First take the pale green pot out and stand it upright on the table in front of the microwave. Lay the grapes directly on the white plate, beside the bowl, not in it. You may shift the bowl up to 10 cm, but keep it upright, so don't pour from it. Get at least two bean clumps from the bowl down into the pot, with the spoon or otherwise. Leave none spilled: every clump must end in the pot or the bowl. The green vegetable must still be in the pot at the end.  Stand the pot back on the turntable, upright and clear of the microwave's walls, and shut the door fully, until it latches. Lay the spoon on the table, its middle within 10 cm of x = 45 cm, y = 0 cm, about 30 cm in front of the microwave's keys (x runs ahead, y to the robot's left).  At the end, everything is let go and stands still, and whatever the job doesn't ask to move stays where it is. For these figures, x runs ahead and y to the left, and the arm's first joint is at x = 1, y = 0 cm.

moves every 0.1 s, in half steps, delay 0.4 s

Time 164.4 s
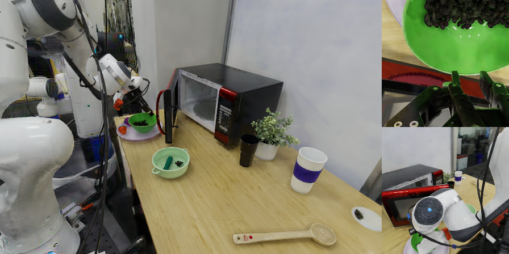C530 R451622498552584518466501594032e404502390

R500554518509496486500
R491548516505496495500
R487542515504496499500
R484540510501496506500
R479538506500496510500
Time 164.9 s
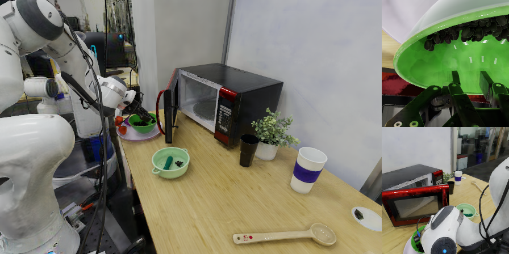C530 R454633497569569523467502594032e392512396

R476536503495496526500
R471536500489498537500
R471532496486498548500
R471518496483498555500
R470510494481496557500
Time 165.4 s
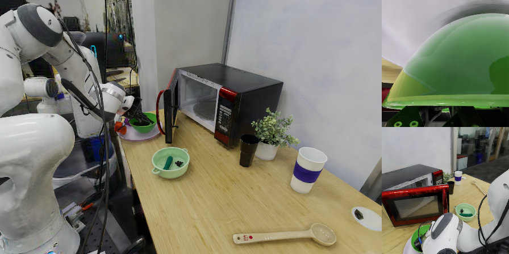C530 R452639498570568524466501594032e390516398

R465508491482496559500
R463506491484496552500
R461504492487496544500
R465502491489496533500
R463502491490496529500
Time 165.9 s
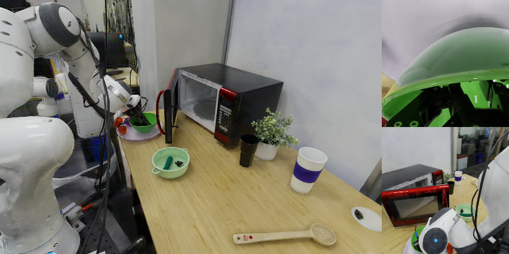C530 R448643497551584516468501595032e402513398

R463502489490496529500
R469500490491496524500
R478498492494498520500
R485498495497498513500
R487498497498498511500
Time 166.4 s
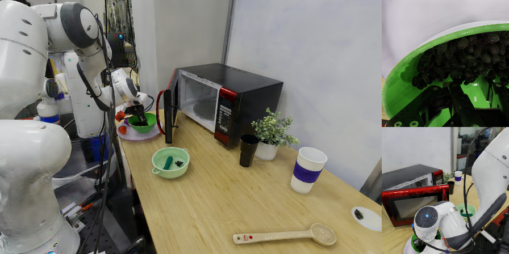C530 R445644496532594511467500594032e414510397

R487498497498498509500
R489498496498498509500
R493498495497498507500
R497496496
hold
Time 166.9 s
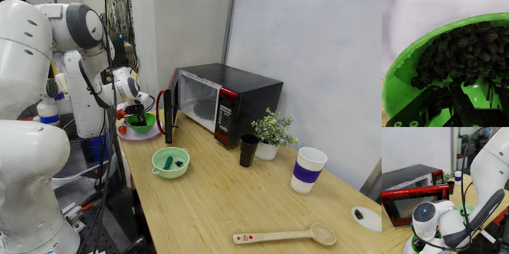C530 R443644495526596509466500594032e417510397

hold
hold
hold
hold
hold
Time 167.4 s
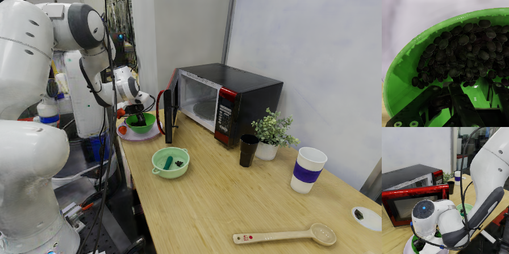C530 R441644495522597508465500594032e418509396

R500502498500500500468
R500502498500500500468
R500502498500500500471
R500502498500500500475
R500502498500500500475
R500502498500500500475
hold
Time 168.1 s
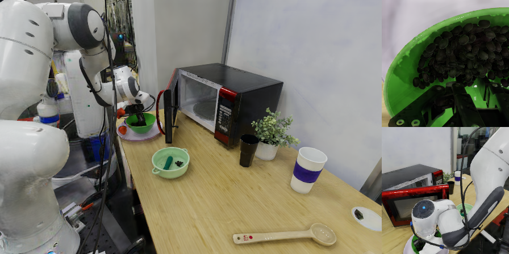C530 R441644495522597508465500594025e418509396

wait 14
R500472502
R500444500
R505414493
R507388484
R513372463
R519366445
R516400450
R510436461
R503468477
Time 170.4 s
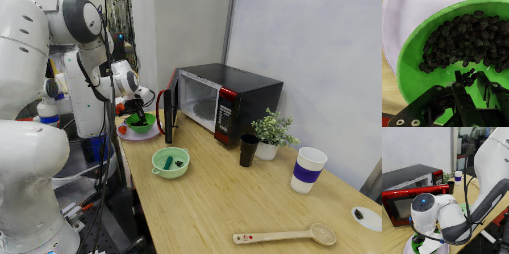C530 R442635494523597509465500594025e418504392

R499490488
R500496498
R501496504
R504494507
R504494507
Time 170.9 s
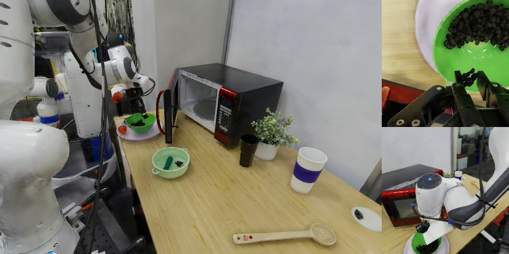C530 R444621488523597509465500594025e418494383

R504494507
R502496508
R501498506
R499500506
R501502504
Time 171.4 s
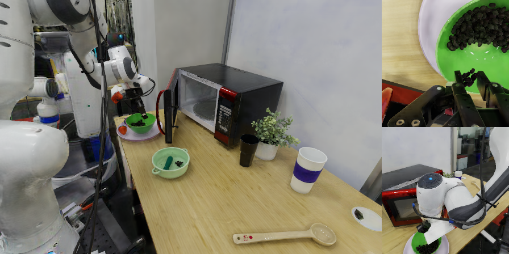C530 R444621487522597508465500594025e418494382

R500504502
R500504502
R500504502
R503478465496488501490
R505454427492474500490
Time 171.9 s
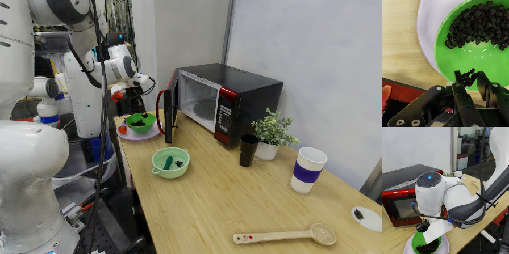C530 R444620488522597508465500594025e418493381

R508448400492470502490
R510446381495470503490
R508454374497472505490
R506470372501474506490
R507484376506474507490
R507494380508476507490
R503496409507482505490
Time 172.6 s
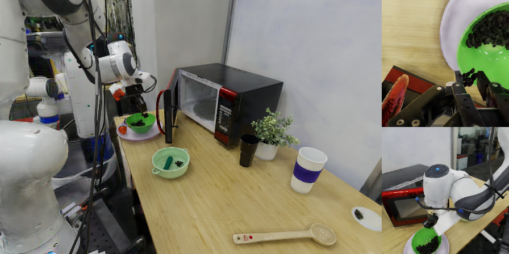C530 R446615480521598506454504589025e419489376

R511500416505484505490
R518502419506484507490
R529506412506484507490
R544508409506486507490
R554510409503486505490
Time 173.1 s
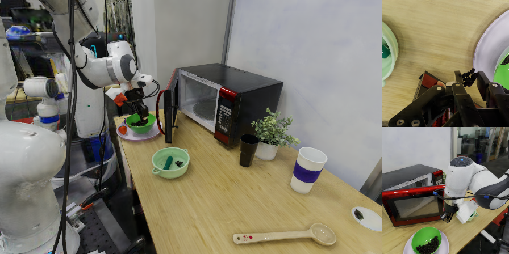C530 R450613459517598508441504580025e420481360

R557510412503488505490
R540506438505490503490
R541508444505492503490
R548510445503492504490
R559514439503492504490
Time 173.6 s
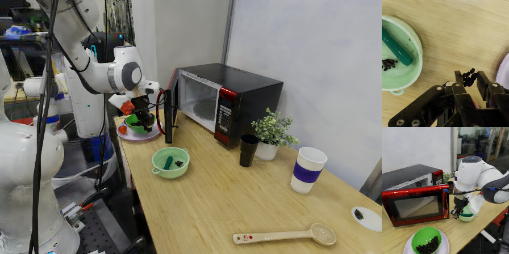C530 R455615446512599507434502575025e421478354

R549508453
R554512454502496502490
R556516454500496502490
R567522447498494502490
R554520458
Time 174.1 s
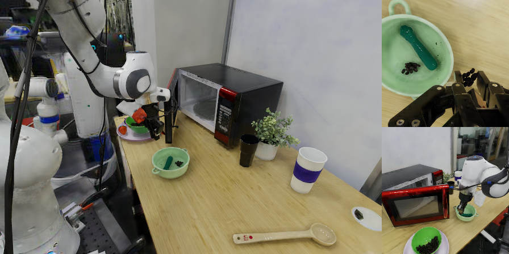C530 R465618435507600506430501571025e422478351

R556528457498494500490
R558534457496494503490
R568540453496492503490
R558532465498494502490
R554542474498492500490
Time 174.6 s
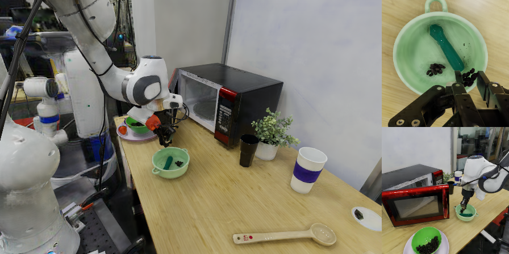C530 R476621425504600504427501569025e425478350

R544548485498490500490
R538552488498490500490
R537552490498492500490
R534544495500494498490
R527538501
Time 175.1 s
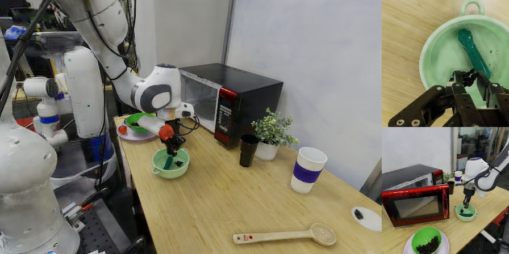C530 R484627417501600501424500565025e429480354

R520532506
R514528507
R512526508
R514524507
R514524507
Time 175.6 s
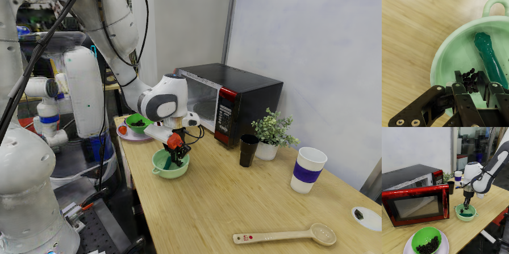C530 R488635414498600498421500562025e434483360

R513522505
R513516505
R513510505
R513506505
R514504507
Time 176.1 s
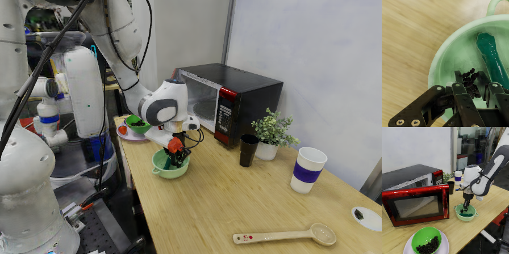C530 R488639415498600498421500561025e436485363

R511502504
R507502503
hold
hold
hold
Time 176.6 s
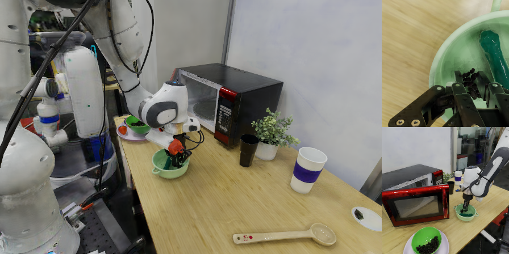C530 R489640415499600499421500561025e436486364

hold
R500500500500500500515
R500500500500500500515
R500500498500500500515
R500500498500500500507
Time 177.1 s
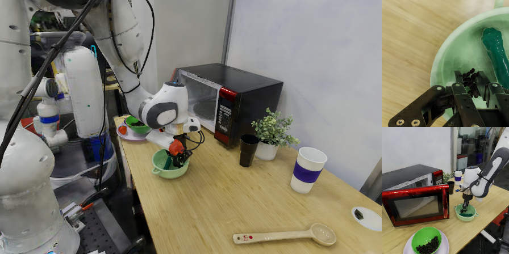C530 R490640415500600500421500561025e437486364

hold
hold
hold
hold
hold
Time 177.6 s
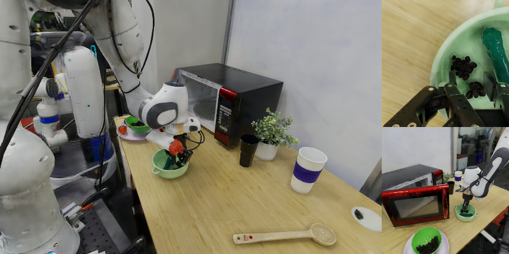C530 R490640415500600500421500561040e437486364

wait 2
R498470500500506508500
R498438500499512516500
R499416494499518527500
R501398487500520531500
R513420465501522535500
R519450445502524536500
R516476450500518529500
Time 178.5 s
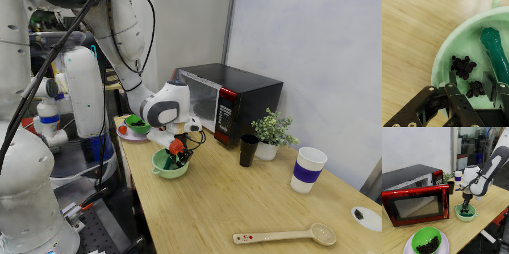C530 R490638415497600500423498564039e437486363

R514502450499516527500
R509516457497514525500
R504518471496510519500
R501526484497506513500
R495526495498504509500
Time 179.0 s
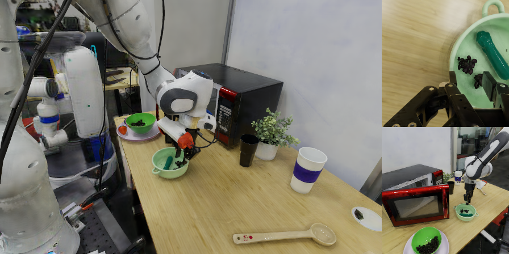C530 R493628409478598503435483574039e437483355

R490526500497502507500
R492524502
R495518503
R497516505
R497516507
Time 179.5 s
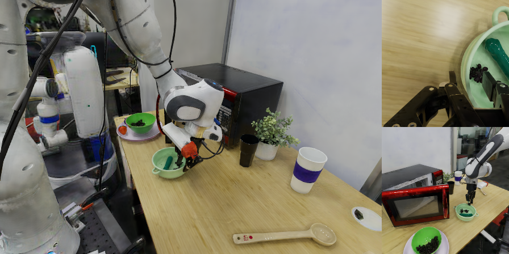C530 R494632404471596505440478577039e441485356

R497518507
R497518507
R497512505498500500483
R499508504498500500483
R501502504500500500486
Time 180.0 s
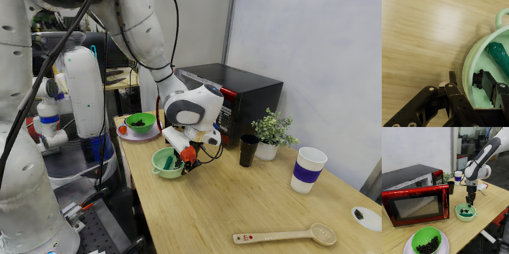C530 R492636404469595504441477578039e443486358

R503500505
R503500505
R503500504
R501500504
hold
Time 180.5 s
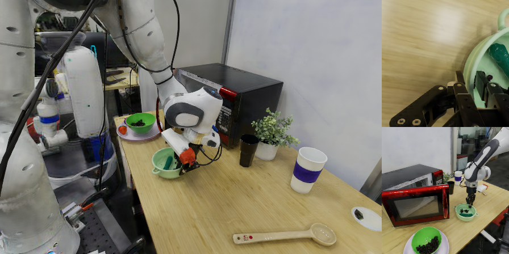C530 R492637404469595504441477577022e443487359

hold
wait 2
R498500500498500498490
R500500500498502498490
R502500500498502498493
hold
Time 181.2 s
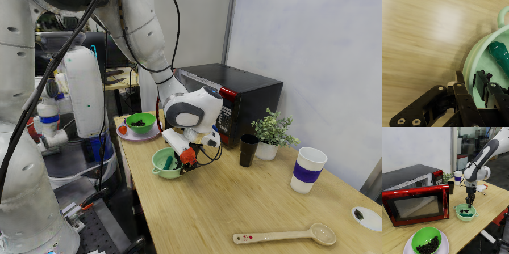C530 R492637404469595504441477577022e444487360

R503500495
R501500496
R501500496
hold
hold
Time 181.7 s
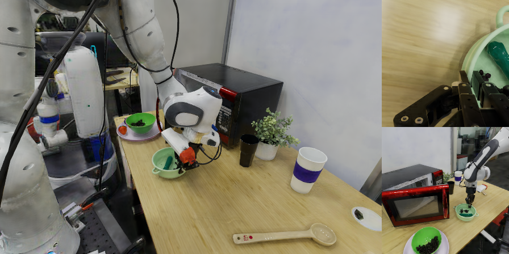C530 R492638405469595504441477577012e443487360

hold
R499500496500498500488
R499500496500498500488
R499500496500498500491
R499500496500498500493
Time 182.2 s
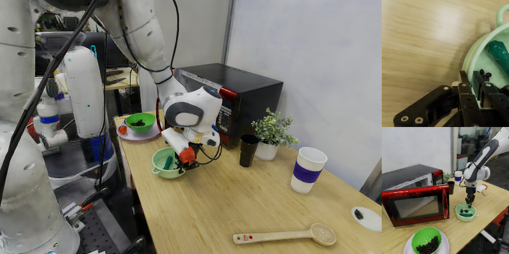C530 R492638405469595504442478578012e443487360

R499500496500498500493
R499500496500498500493
hold
hold
hold
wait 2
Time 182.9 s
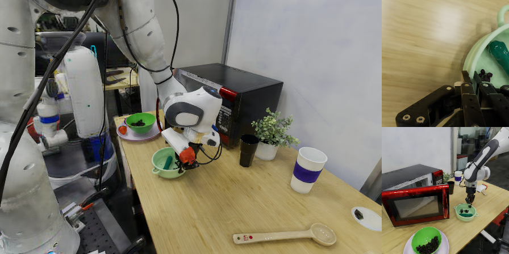C530 R492638405469595504441478578007e443487360

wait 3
R502470500500504502493
R504440501502510502493
R525408513503520504493
R543380530503530505493
R560382543504530507493
R571396548502526508493
R573418548500522508493
R572436552497514507493
R573444556497508507493
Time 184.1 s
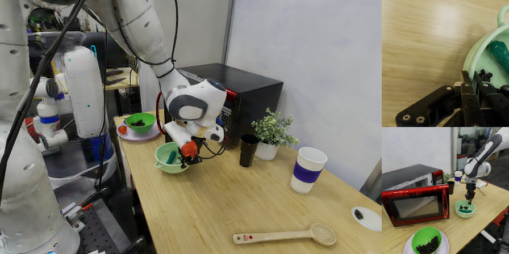C530 R496629405470595507447477582007e441485357

R572452559495504505493
R574444568494490501493
R574436578491476498493
R557440594494474493493
R537450609496478491493
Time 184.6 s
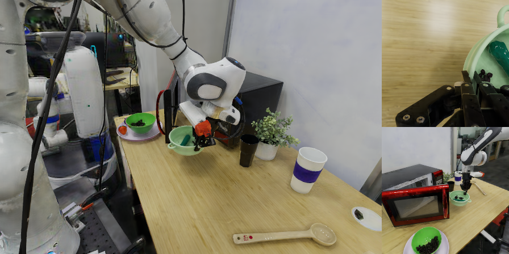C530 R507615411469595511454475585007e442484355

R519464610498482490493
R503478612500490492493
R495486613500498492493
R492490610502504491493
R493494614504510491493
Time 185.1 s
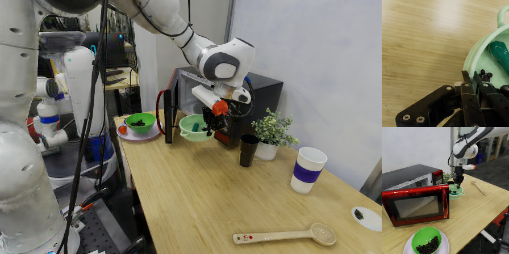C530 R520605424474596505442480579007e445488360

R492496616506514491493
R490498617508516490493
R486502619508520490493
R484504620511524492493
R484504618511524494493
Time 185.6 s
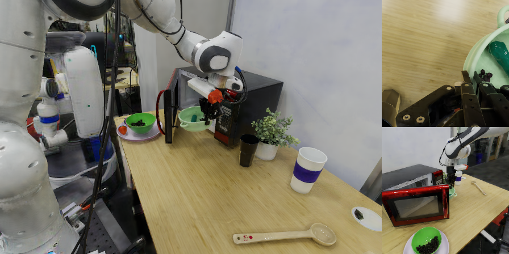C530 R519603439479598505439483577007e445491366

R482506620512530498493
R483508622512536499493
R484508616513536501493
R484512616513542505493
R483514614515550511493
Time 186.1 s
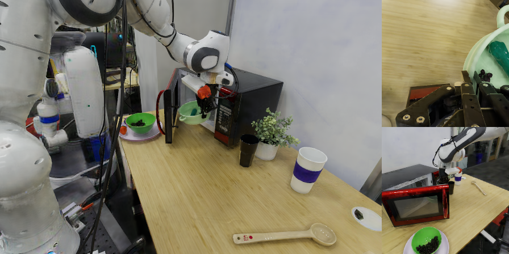C530 R516604458488599512446484582007e444494372

R485516605515554515493
R486516599516556517493
R489516586516556519493
R490516578514558519493
R490516570515558521493
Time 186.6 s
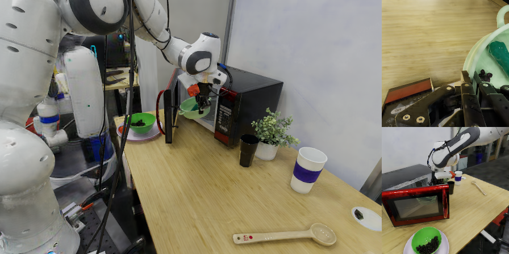C530 R514607474493598518465480592007e444499378

R492516567515558521493
R491516565515558521493
R493518565514558519493
R495522564514556519493
R497522562514554518493
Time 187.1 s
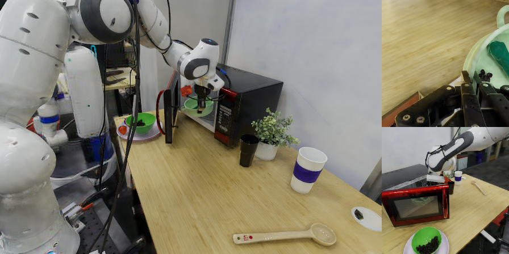C530 R513610483492596526495473596007e445503382

R497518554511542514493
R500516549508532511493
R501512545508526509493
R503510542508522507493
R502508538508518507493
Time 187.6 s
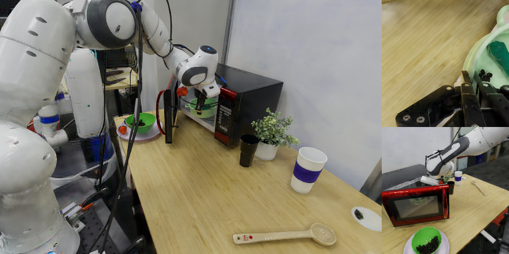C530 R514616490494593535530468590007e446507385

R502510538507514505493
R502510536507510505493
R500510537505508505493
R497506535505508505493
R497500533505508505493
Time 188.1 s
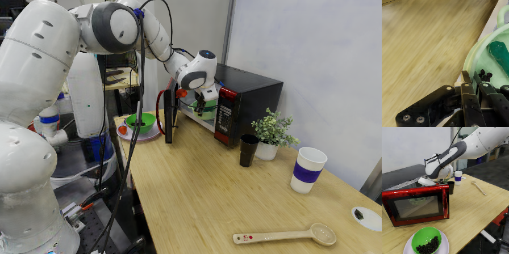C530 R516619492496593537541467585007e446510387

R494498530506508507493
R494498528506508507493
R491498526506506507493
R491498526505506505493
R492498522503504505493
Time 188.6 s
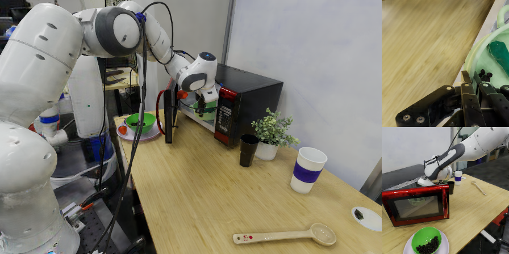C530 R517621494497593538542467585007e447512388

R493498516
R495498507
hold
R499498496
R499498496
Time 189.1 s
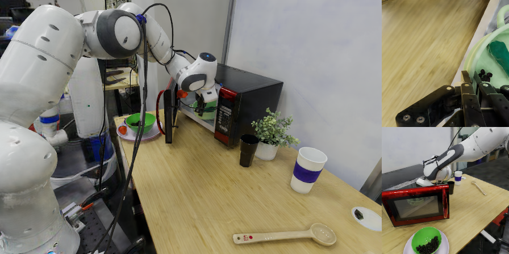C530 R516621496497592540544466583007e447513389

R499500496
hold
hold
R498500498500500500514
hold
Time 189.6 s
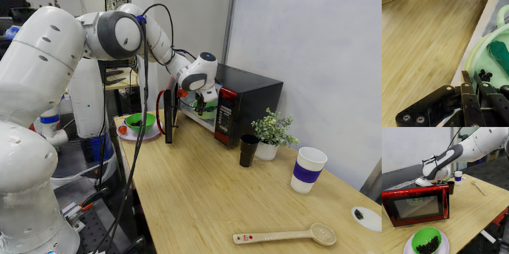C530 R516620497496592540545466583007e447514390

hold
R498500498500500500495
R498500498500500500490
R498500498500500500493
hold
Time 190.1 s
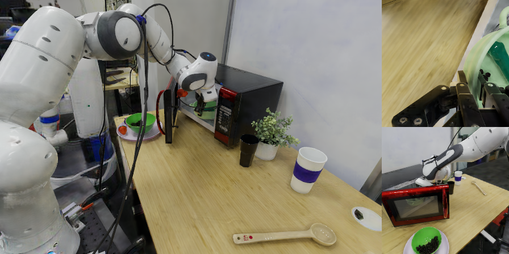C530 R516620497496592540545466583019e447514390

hold
hold
hold
hold
hold
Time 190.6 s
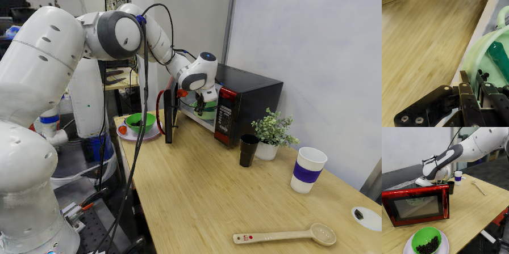C530 R516620497496592540545466583011e447514390

hold
R498500498500500500506
R498500498500500500506
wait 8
R502500498500500498509
R502500498500500498509
R502500500500500500506
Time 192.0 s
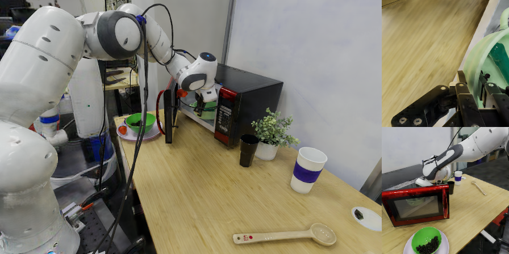C530 R516621497495592540545466583018e446514390

hold
hold
hold
hold
hold
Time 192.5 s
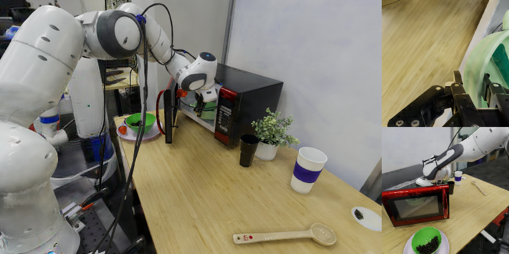C530 R516620497496592540545466583027e446513390

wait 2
R501486496
R502472489
R502454489498502500500
R499440488
R499454486494502501500
R498472482492500502500
R498492482492500502500
R498504482492500502500
R499508484494500501500
